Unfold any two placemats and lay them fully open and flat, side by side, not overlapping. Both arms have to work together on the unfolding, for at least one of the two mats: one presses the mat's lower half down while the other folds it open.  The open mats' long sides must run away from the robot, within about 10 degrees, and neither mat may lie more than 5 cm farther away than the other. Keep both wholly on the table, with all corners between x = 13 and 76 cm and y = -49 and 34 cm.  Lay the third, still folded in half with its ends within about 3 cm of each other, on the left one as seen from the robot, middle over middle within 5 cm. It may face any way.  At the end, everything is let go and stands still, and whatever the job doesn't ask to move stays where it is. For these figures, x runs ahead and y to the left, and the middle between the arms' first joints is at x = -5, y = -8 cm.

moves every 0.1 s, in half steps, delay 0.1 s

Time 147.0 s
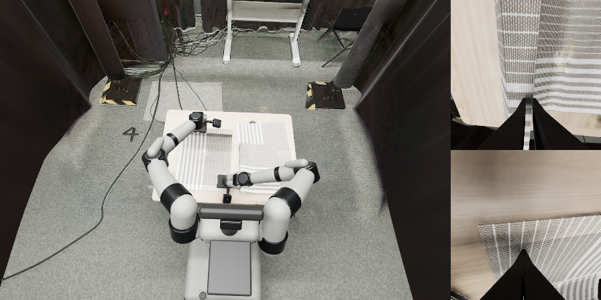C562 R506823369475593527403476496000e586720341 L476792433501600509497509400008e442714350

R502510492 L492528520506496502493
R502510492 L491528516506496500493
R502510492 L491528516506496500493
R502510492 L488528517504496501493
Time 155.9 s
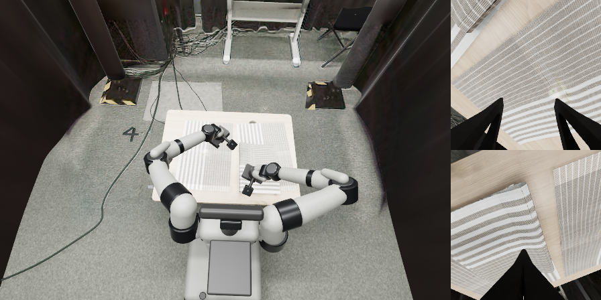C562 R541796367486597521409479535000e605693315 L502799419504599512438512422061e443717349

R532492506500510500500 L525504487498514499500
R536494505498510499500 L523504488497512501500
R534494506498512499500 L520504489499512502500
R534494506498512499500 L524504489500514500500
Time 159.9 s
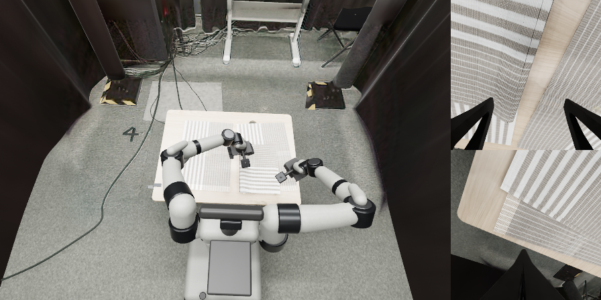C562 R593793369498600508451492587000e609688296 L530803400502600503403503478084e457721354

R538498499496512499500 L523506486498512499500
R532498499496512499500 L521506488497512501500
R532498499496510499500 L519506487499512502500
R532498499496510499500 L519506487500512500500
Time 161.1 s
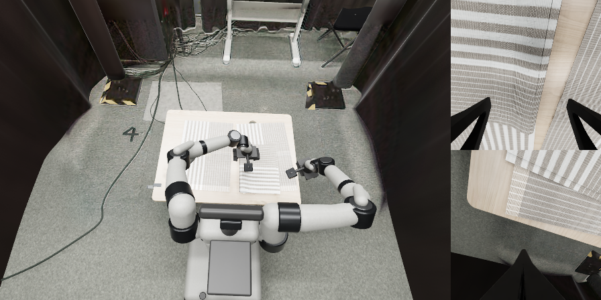C562 R607793369500600504467496594000e610688296 L537804396502600501400502495089e462723355

R513498498498506499500 L510502495500506500500
R513498498 L508504494499506502500
R515498498498504499500 L511504493497506501500
R517498499498506499500 L510504495
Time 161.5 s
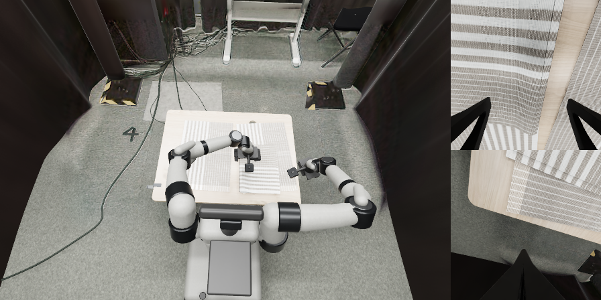C562 R609792369500600503470497595000e610688296 L538804395501600501400501497089e463723356

R513498498 L510504495498504499500
R513498500498504499500 L510502495501506498500
R513498498 L510502495
R513498498498504499500 L510502495498504499500
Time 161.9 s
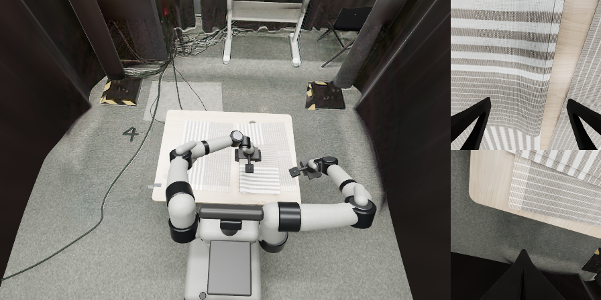C562 R611792369500600502472498596000e610689297 L539805395500600501400500499089e464723356

R513498500497504501500 L511504493498506499500
R515498500498506499500 L513502491498506499500
R511498499 L510502495
L507502498
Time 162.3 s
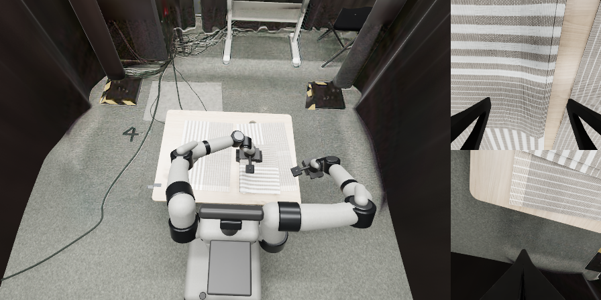C562 R614792369500600501474499597000e610689297 L540805393500600500400500502089e465723356

L505502497
L505502497
L504502499
hold
hold
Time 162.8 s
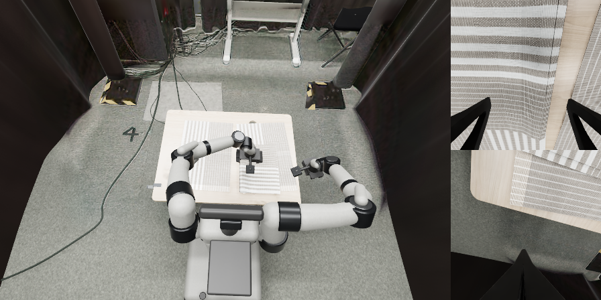C562 R614792369500600501475499597000e610689297 L540805393500600500400500503089e466724356

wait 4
L500510500
L498522499
L496530499501502498500
L498530499
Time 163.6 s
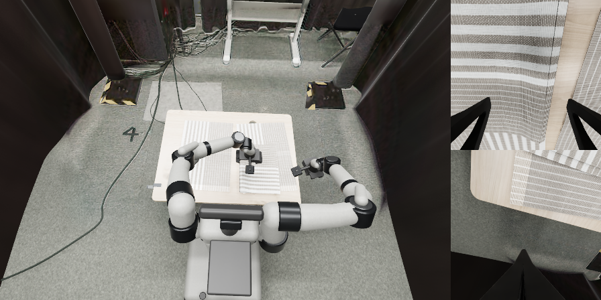C562 R614792369500600501475499597000e610689297 L540808394500600500400500503089e466725356

L499524497
L499526496
L501528498
L499532497
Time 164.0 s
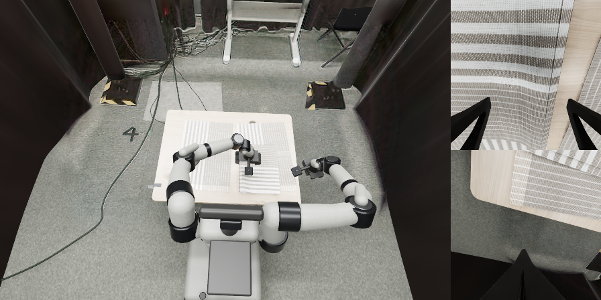C562 R614792369500600501475499597000e610689297 L540813394501600501400501503089e467728356

L497532495
L499524496
L501520496
L503516497
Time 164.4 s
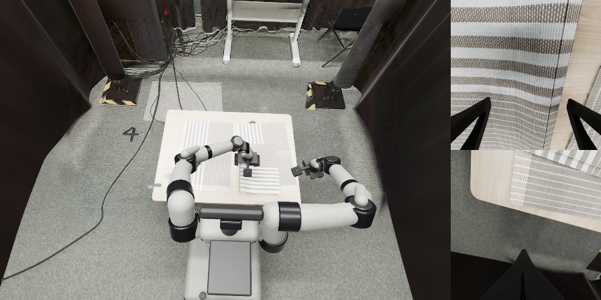C562 R614792369500600501475499597000e610689297 L539818394500600500400500503089e468730355

L503510497498502499460
L501506496500502500460
L501502498500500500460
L503500499501500498460
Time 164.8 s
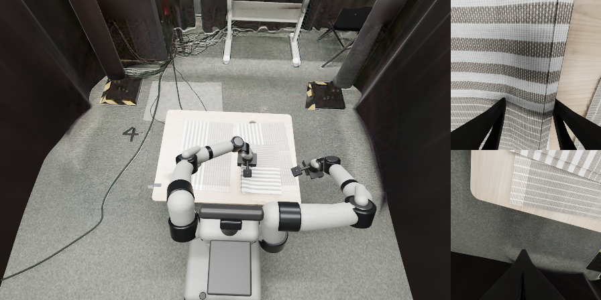C562 R614792369500600501475499597000e610689297 L539820394500600500400500504047e469731355

L501502498501500498461
L499504497498500499476
L499504497500500500489
L501502496500500500489
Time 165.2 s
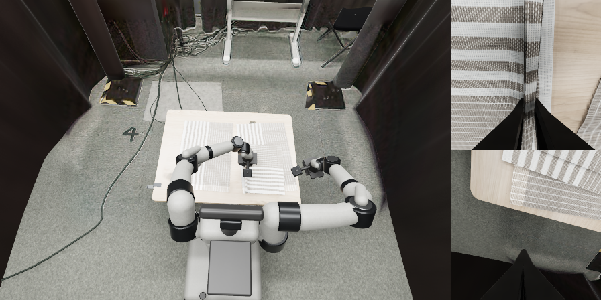C562 R614792369500600501475499597000e610689297 L539819394500600500400500504012e469731355

L499504497500500500489
L499492497
L501480498
L497470501
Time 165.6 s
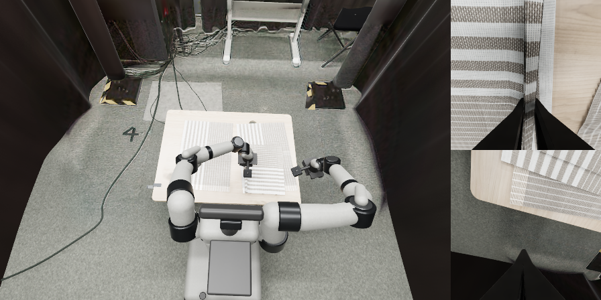C562 R614792369500600501475499597000e610689297 L539819393501600500400501505012e469731355

L496464507
L497462510
L497468510e489494501
L497468510e489494501
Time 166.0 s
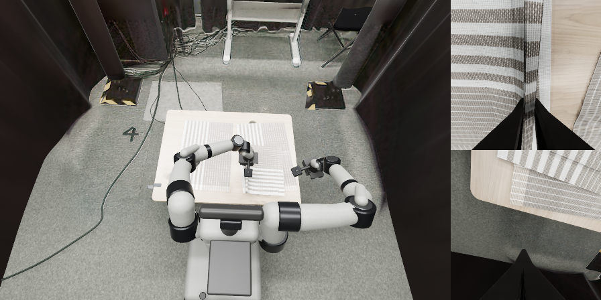C562 R614792369500600501475499597000e610689297 L540814393501600500400501505012e467728355

L500466508
L498466506
L501460509
L501460511
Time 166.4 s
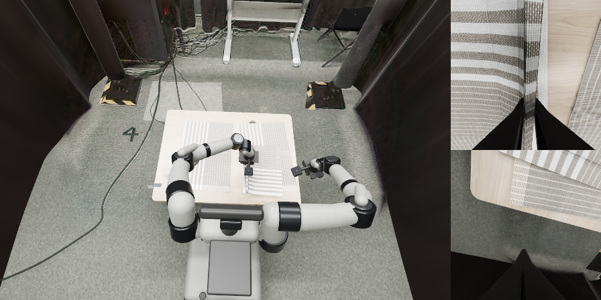C562 R614792369500600501475499597000e610689297 L540809392500600499400500505012e465727356

L498462512
L499462510
L501460509
L503458509
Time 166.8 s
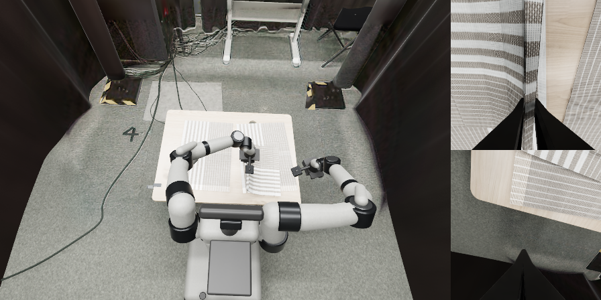C562 R614792369500600501475499597000e610689297 L540804392500600499400500505012e464724356

L503458511
L501460511
L501460509
L501460509
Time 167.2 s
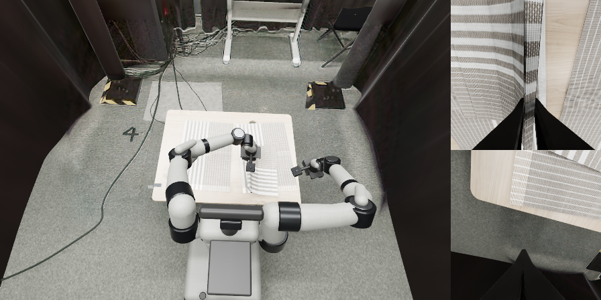C562 R614792369500600501475499597000e610689297 L541798392500600500400500505012e464721356

L503458509
L501458509
L501458509
L501460511
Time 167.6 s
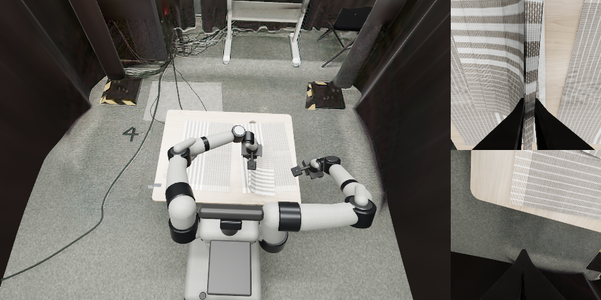C562 R614792369500600501475499597000e610689297 L541792392500600499400500505012e463718356

L501458509
L502458507
L503458509e504464499
L501458509e507462498
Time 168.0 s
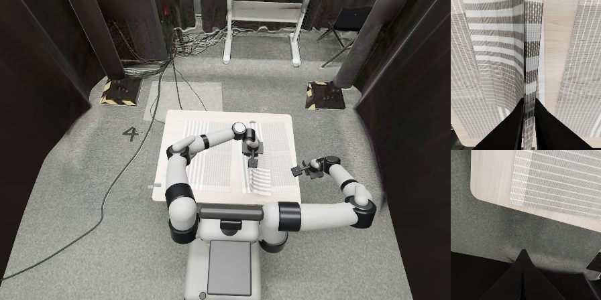C562 R614792369500600501475499597000e610689297 L542786392500600499400500505012e463715356

L501458509
L500464508
L498464508
L499458510
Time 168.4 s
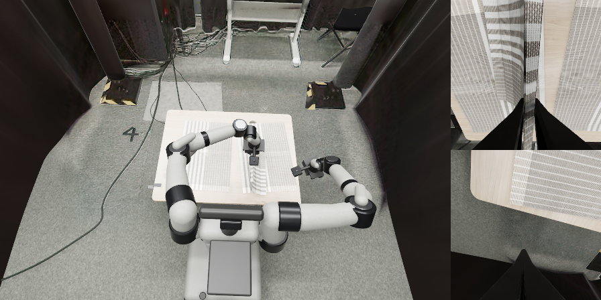C562 R614792369500600501475499597000e610689297 L542780393500600500400500505012e464710356

L501456511e506460495
L501458509e508458494
L500458508
L500462506
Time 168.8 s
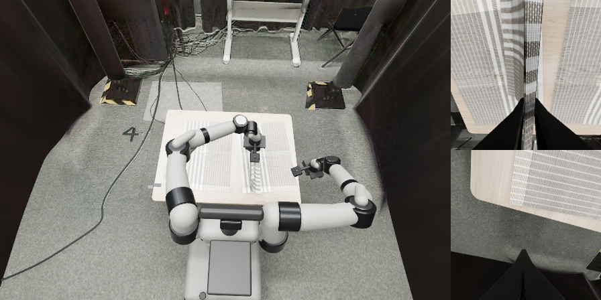C562 R614792369500600501475499597000e610689297 L543773394500600500400500505012e464705355

L498462506
L497458510
L497456510e507460490
L500458508e512458489
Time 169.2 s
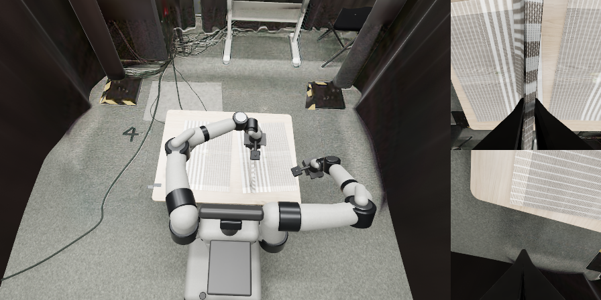C562 R614792369500600501475499597000e610689297 L542768394501600499400501505012e464701355

L499458510
L501472504
L501486503
L501488504
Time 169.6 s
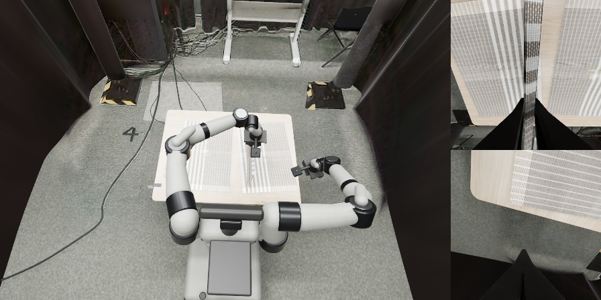C562 R614792369500600501475499597000e610689297 L542763394500600500400500505012e465697353

L501488504
L501488504
L501488503
L501492503
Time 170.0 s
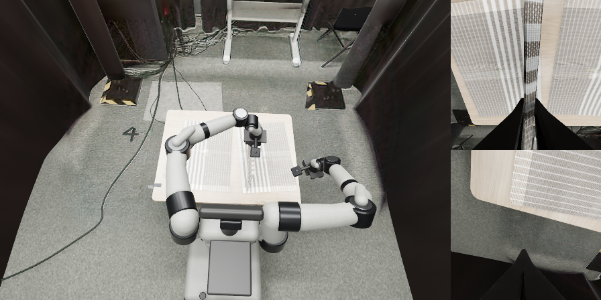C562 R614792369500600501475499597000e610689297 L542763395500600500400500505012e465697353

L502494501
L500498500
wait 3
L490498505
L478498510
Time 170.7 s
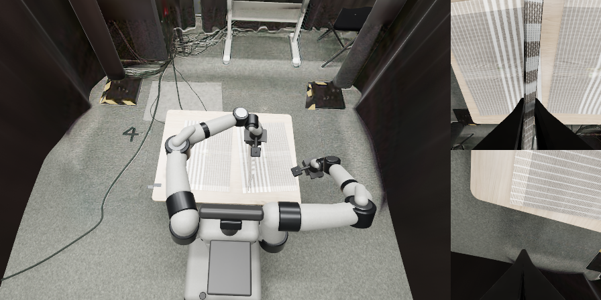C562 R614792369500600501475499597000e610689297 L542762395500600501400500505012e465696353

L470498516
L470498516
L472498516e494484492
L470500516e496482492
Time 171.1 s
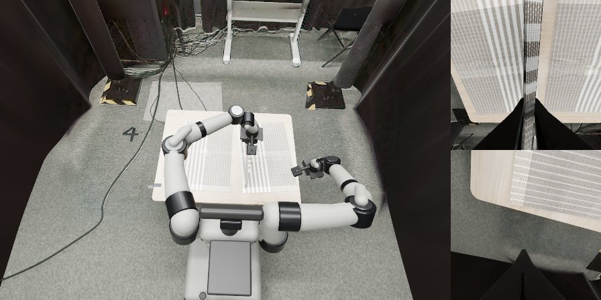C562 R614792369500600501475499597000e610689297 L537761397501600501400501506012e463695353

L468500515
L471500514
L469502513
L469504513
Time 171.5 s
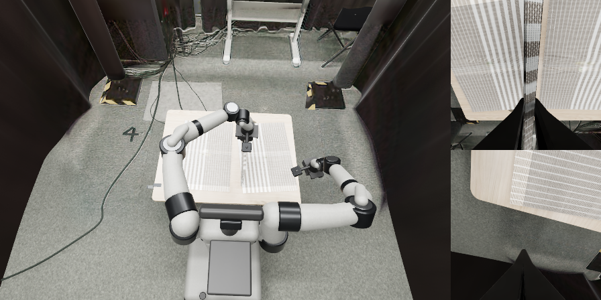C562 R614792369500600501475499597000e610689297 L532760400500600501400500506012e461693352

L471504514
L470502516
L472500515
L471502514498496499490e495492496
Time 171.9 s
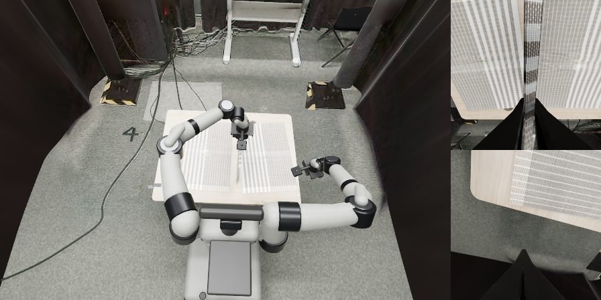C562 R614792369500600501475499597000e610689297 L527760402500600501400500506012e459693351

L471504514e495494496
L468502515
L471502512
L471502514
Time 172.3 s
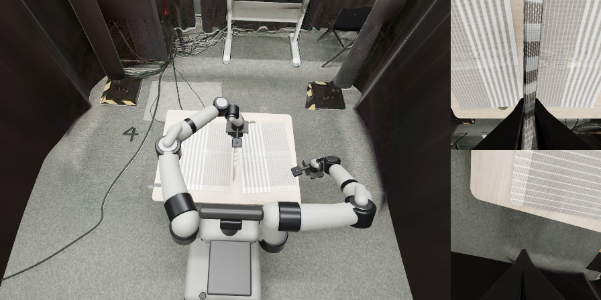C562 R614792369500600501475499597000e610689297 L521760405500600500400500505012e458692350

L471502514
L468502515
L468504515
L468504515
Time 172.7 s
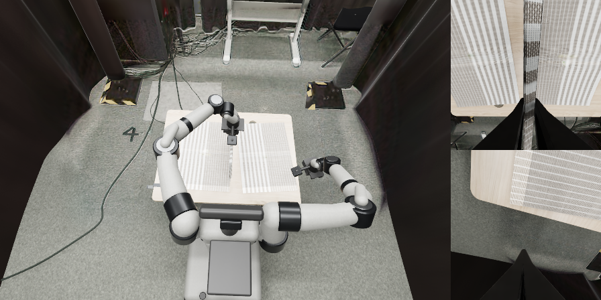C562 R614792369500600501475499597000e610689297 L516759407500600500400500505012e456692350

L469506513
L469506513
L469510511
L470516510
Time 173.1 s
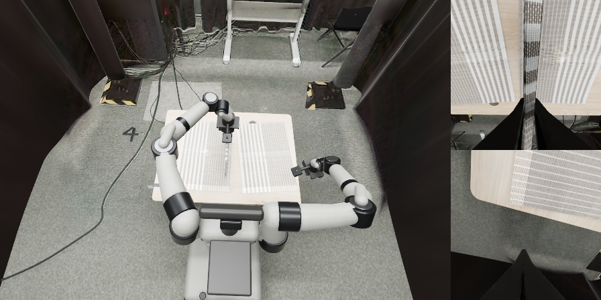C562 R614792369500600501475499597000e610689297 L511759410500600500400500505012e455693350

L470520508
L472520508
L472518510
L472518510
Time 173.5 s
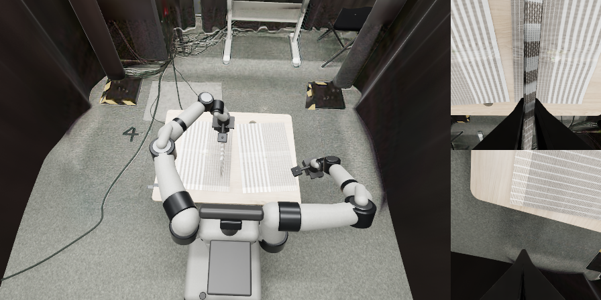C562 R614792369500600501475499597000e610689297 L505761412500600500400500505012e453694350

L470518508
L475516505
L478520504
L480524502
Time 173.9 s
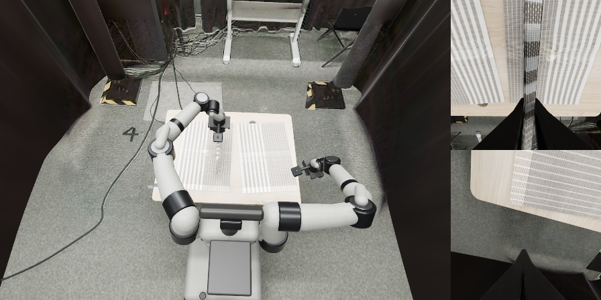C562 R614792369500600501475499597000e610689297 L501764413500600501400500505012e451696350

L479530500
L477530499
L477528499
L477528499
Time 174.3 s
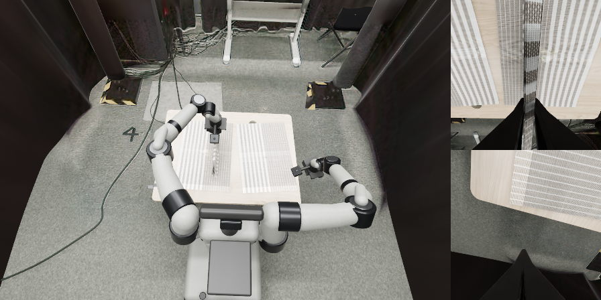C562 R614792369500600501475499597000e610689297 L496768414500600501400500504012e449698350

L482528499
L482528499
L480526498
L480526498
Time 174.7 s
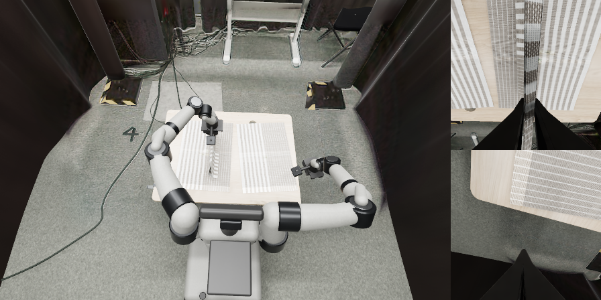C562 R614792369500600501475499597000e610689297 L492773414500600501400500503012e448700350

L480526498
L480528498
L478526497
L478526497
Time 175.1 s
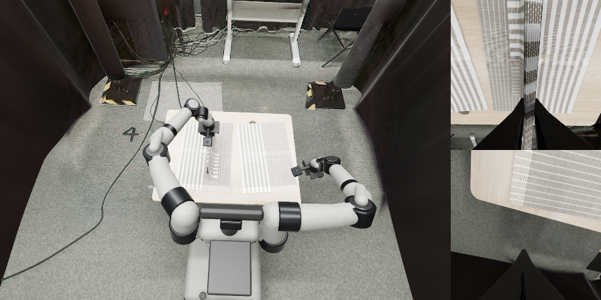C562 R614792369500600501475499597000e610689297 L488777415500600501400500503012e446703350

L478528497
L480528496
L480528496
L480528498
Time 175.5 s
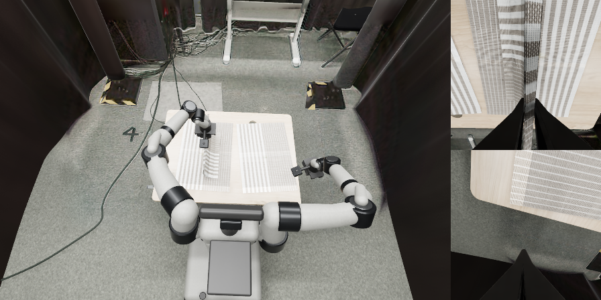C562 R614792369500600501475499597000e610689297 L484781415500600501400500503012e444705349

L480528498
L478528495
L476528497
L476528497
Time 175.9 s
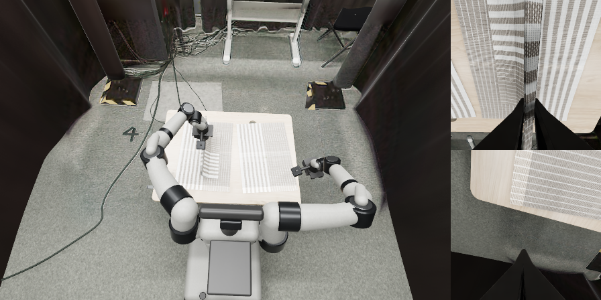C562 R614792369500600501475499597000e610689297 L480785415500600501400500504012e442708349

L478528497
L478528497
L478528495
L476530495
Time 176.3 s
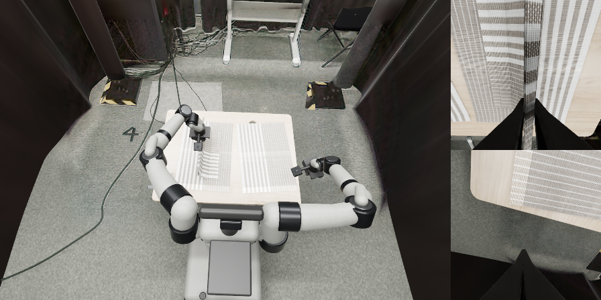C562 R614792369500600501475499597000e610689297 L477789415500600501400500505012e441710349

L476530497
L476528497
L476528497
L476528497
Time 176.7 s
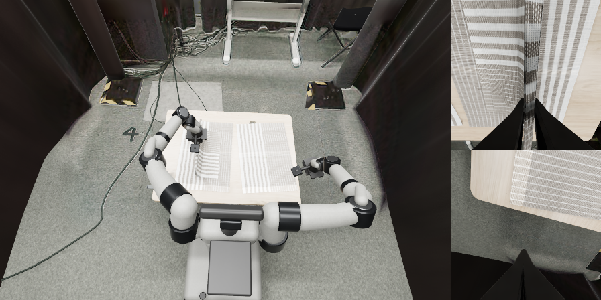C562 R614792369500600501475499597000e610689297 L472794415500600501400500505012e440713349

L476530495
L476530495
L478532495
L478532495
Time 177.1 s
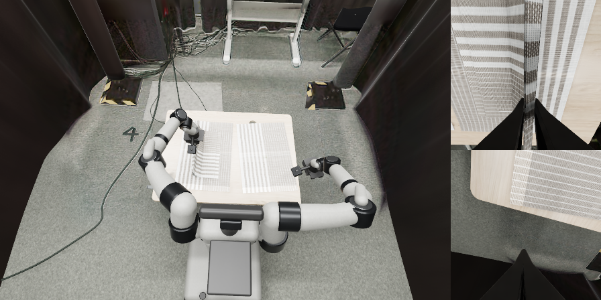C562 R614792369500600501475499597000e610689297 L468798416500600501400500505012e439716349

L481532494
L483532495
L481534494
L483534495
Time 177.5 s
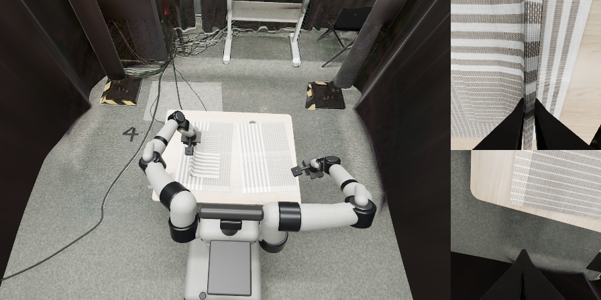C562 R614792369500600501475499597000e610689297 L464803416500600501400500504012e438719348

L485532495
L491526495
L497526495
L497532495
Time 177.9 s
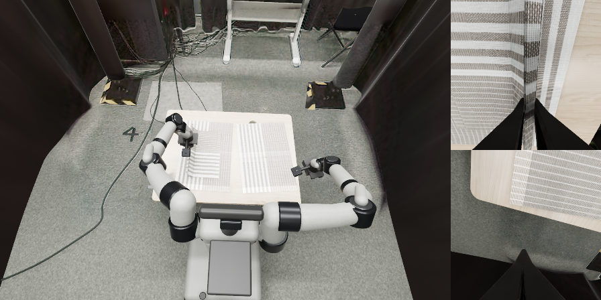C562 R614792369500600501475499597000e610689297 L460807416500600501400500504012e438723348

L496538492
L496540492
L498538493
L498538493
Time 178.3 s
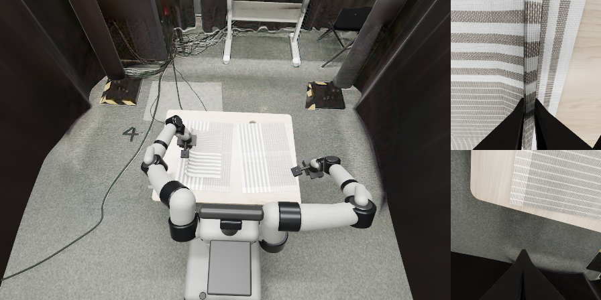C562 R614792369500600501475499597000e610689297 L458812416499600502400499503012e439726349

L500536494
L503538490
L507526492497500497536
L509516492499500497536
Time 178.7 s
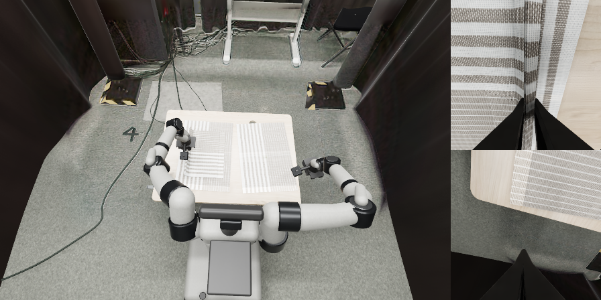C562 R614792369500600501475499597000e610689297 L456817416500600501400500503015e440729349

L508508494498500499528
L501506496498500499508
L501506496
L503506497
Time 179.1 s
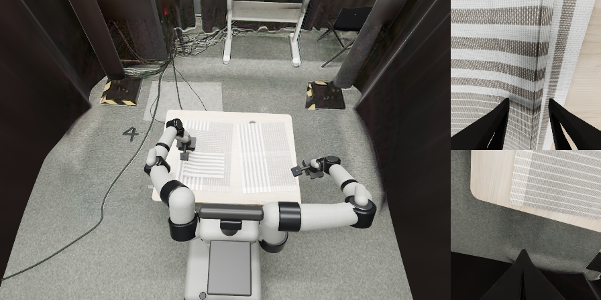C562 R614792369500600501475499597000e610689297 L457818416500600501400500503046e440730349

L503506497
L503492497
L503478497
L494472498
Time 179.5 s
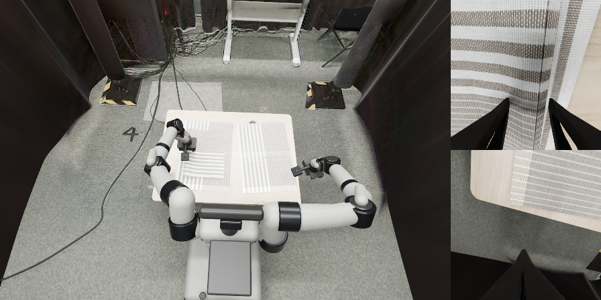C562 R614792369500600501475499597000e610689297 L458818415502600500400502503046e440730349

L490462505
L491464503
L493466502
L491476501
